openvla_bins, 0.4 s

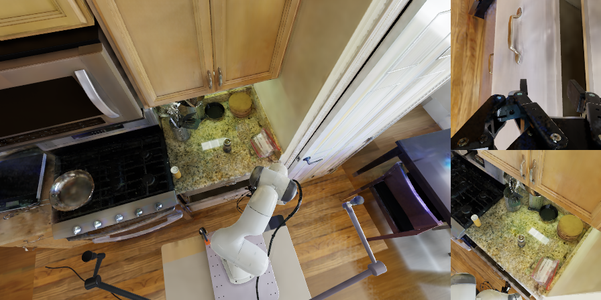R 163 315 1612, -63 3 78, -24 -96 -16, 54. Camera 1400, 0 -44 -90

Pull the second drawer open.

143 119 133 124 138 128 173
